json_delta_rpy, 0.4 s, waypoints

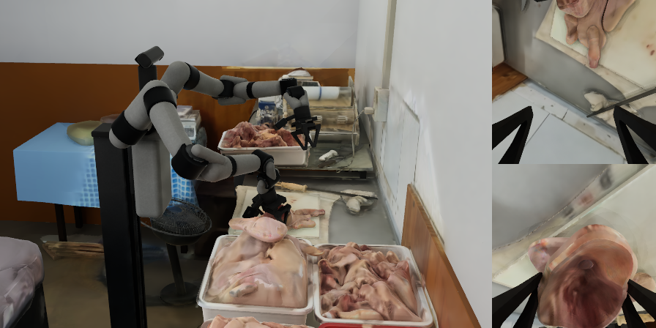R 409 -44 41, 21 27 -94, -77 63 1, 80. L 513 105 257, 24 -34 -91, -33 85 -41, 89. Camera 509 -1748 861, -11 93 -34, 99 12 0

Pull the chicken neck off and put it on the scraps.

{"right": {"position": {"x": -0.1, "y": -0.1, "z": -0.1}, "rotation": {"roll": -0.1, "pitch": 0.0, "yaw": 0.0}, "grip": 0.42}, "left": {"position": {"x": -37.6, "y": -14.2, "z": -75.6}, "rotation": {"roll": 17.0, "pitch": 6.1, "yaw": -6.0}}}
